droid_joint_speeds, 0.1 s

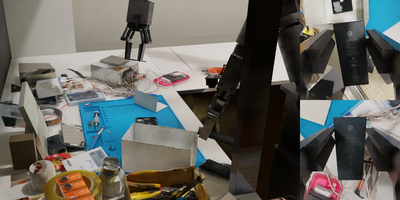R joints 21 34 -29 -85 110 58 -13, 457 -359 132, 22 26 -94, 78 -62 1, 38. L joints 36 112 -60 -97 -4 135 -21, 391 179 117, 32 -8 -94, -56 -82 -12, 40. Camera 717 917 561, -22 -88 -42, -97 24 0

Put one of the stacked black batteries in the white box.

[0.00, 0.00, 0.00, 0.00, 0.00, 0.00, 0.00, 0.61, -0.28, -0.17, 0.11, 0.20, 0.30, -0.96, 0.09, 0.64]
